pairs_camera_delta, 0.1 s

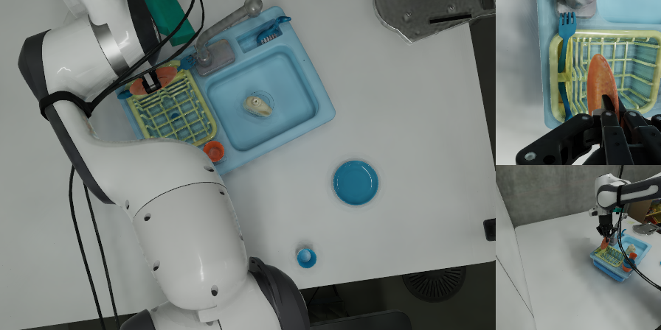R -176 -156 971, 12 30 95, 44 84 -32, 6. Camera 1154, 0 -7 -100

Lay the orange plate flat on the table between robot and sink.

position x=+5 y=+13 z=-7 rotation rx=-1.4 ry=+0.9 rz=+0.9 grip=-6
